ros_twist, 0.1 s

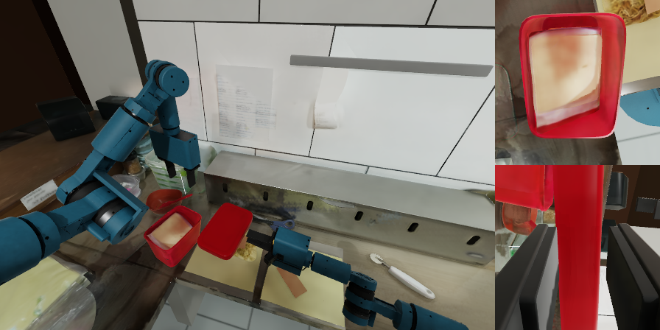R 440 -13 161, 41 91 1, -9 3 100, 19. L 563 199 279, 0 0 -100, -52 -86 0, 72. Base. Camera 58 1 689, 81 0 -58, 0 -100 1

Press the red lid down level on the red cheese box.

right_twist: {linear: {x: 0.086, y: 0.265, z: -0.046}, angular: {x: 0.08, y: 0.14, z: -0.18}}
right_gripper: {position: 0.007}
left_twist: {linear: {x: 0.000, y: 0.000, z: 0.000}, angular: {x: 0.00, y: 0.00, z: 0.00}}
left_gripper: {position: 0.072}
cmd_vel: {linear: {x: 0.000, y: 0.000}, angular: {z: 0.00}}
